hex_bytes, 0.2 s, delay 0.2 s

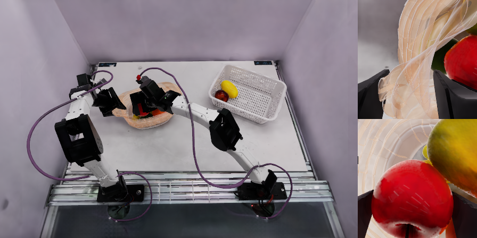R -201 837 556, -63 63 45, 74 33 58, 83. L -304 830 544, 35 82 44, 83 -50 26, 51. Camera 949, -2 86 51, 100 2 0

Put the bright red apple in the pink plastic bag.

7FD7CA83B8597E3874002800800800800800800DD1
